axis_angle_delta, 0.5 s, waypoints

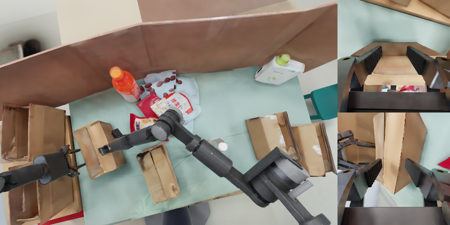R 538 164 155, 0 71 -70, 20 -69 -70, 52. L 525 287 139, 2 -11 -99, 99 13 0, 55. Camera 526 -94 868, 11 -4 -99, -27 -96 0

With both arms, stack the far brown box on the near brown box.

right position: -0.1 0.3 -0.6; rotation: 0.40 -0.32 0.86 0.3; gripper: 5.4
left position: -0.1 0.0 -0.7; rotation: -0.94 0.32 -0.09 0.5; gripper: 5.5
